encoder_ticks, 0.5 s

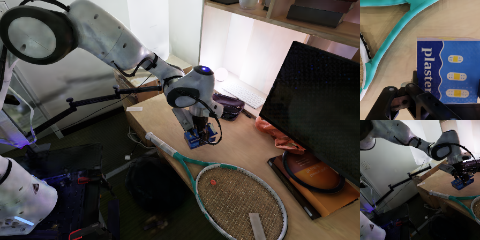R joints 31 41 -22 -100 20 137 -10, 652 128 78, 0 0 -100, -14 99 0, 72. Camera 432 -379 715, 19 70 -69, 97 -26 0
2403,2509,1793,908,2277,3606,1931,72

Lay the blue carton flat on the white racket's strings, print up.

2304,2504,1801,927,2264,3583,1795,71
